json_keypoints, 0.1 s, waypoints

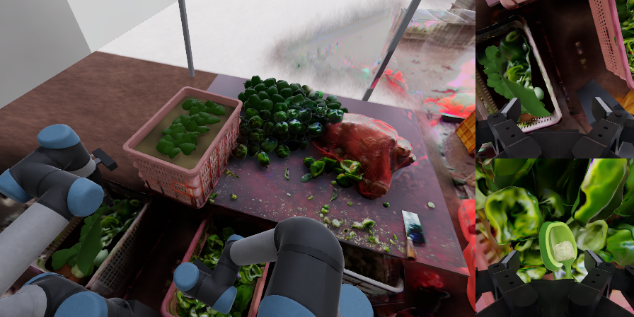R 90 98 -56, 0 -1 -100, -59 -81 0, 78. L 329 396 294, -1 2 -100, -66 -75 -1, 85. Camera -93 -35 984, 65 -4 -76, -4 -100 2
{"right": {"points": [89.8, 98.6, 64.2, 119.0, 137.1, -56.0, 61.0, 58.4, -55.6]}, "left": {"points": [330.6, 393.8, 413.6, 294.5, 356.7, 293.3, 363.8, 435.5, 294.0]}}

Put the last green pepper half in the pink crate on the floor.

{"right": {"points": [90.9, 99.4, 141.2, 120.1, 138.9, 21.3, 62.1, 59.8, 21.2]}, "left": {"points": [330.5, 393.8, 413.6, 294.5, 356.7, 293.3, 363.8, 435.5, 293.9]}}
